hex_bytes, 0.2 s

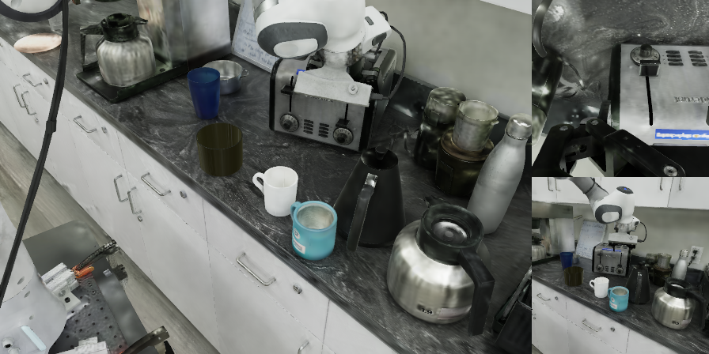R 167 525 887, 20 86 47, -93 0 38, 88. Camera 925, 0 65 76, 100 0 0

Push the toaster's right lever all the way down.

8008008007FF8097F4000
